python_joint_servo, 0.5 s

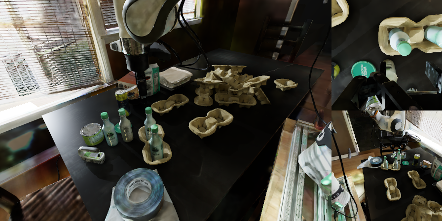R joints 2 22 11 -113 -5 133 -31, 594 135 223, -1 0 -100, -75 66 1, 62. Camera 199 506 540, 50 -64 -58, -80 -59 -4
arm.servo_j([0.034, 0.376, 0.198, -1.970, -0.090, 2.326, -0.547])
arm.gripper.move(0.062)

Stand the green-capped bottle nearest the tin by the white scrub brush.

arm.servo_j([0.014, 0.340, 0.215, -2.006, -0.102, 2.331, -0.595])
